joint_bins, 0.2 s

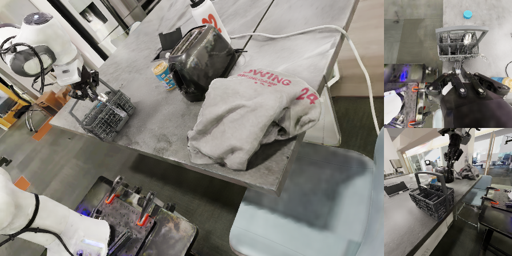R joints -6 -17 18 -146 46 125 73, 411 198 221, -1 52 -85, 100 -2 -3, 24. Camera 133 -737 509, 39 70 -60, 48 -71 -52

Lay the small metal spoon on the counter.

122 135 134 128 106 139 140 0
